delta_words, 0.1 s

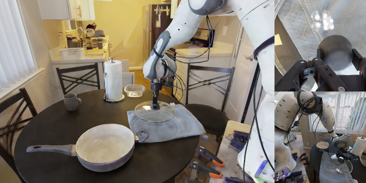R 107 495 921, -2 100 0, -17 0 -99, 55. Camera 568, -1 39 92, 100 2 0

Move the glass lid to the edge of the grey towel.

R right 12 up 13 away 37 ccw 2 tipright 1 close 40
